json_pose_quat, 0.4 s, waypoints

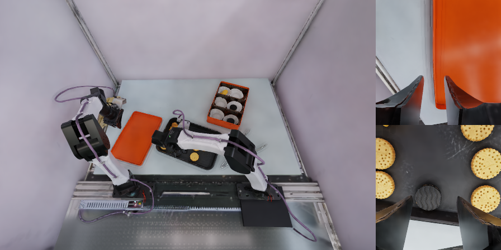R 215 80 74, 56 -12 -82, -24 -97 -3, 57. L 335 440 86, 24 -8 -97, -28 -96 1, 27. Camera -119 13 857, 51 3 -86, 1 -100 -3
{"right": {"position": [0.215, 0.080, 0.074], "rotation": [0.023, 0.947, -0.122, 0.297], "gripper": 0.057}, "left": {"position": [0.335, 0.440, 0.086], "rotation": [0.022, 0.982, -0.142, 0.126], "gripper": 0.027}}

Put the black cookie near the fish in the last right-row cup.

{"right": {"position": [0.206, 0.097, 0.078], "rotation": [0.043, 0.929, -0.142, 0.339]}, "left": {"rotation": [0.022, 0.982, -0.142, 0.125], "gripper": 0.026}}
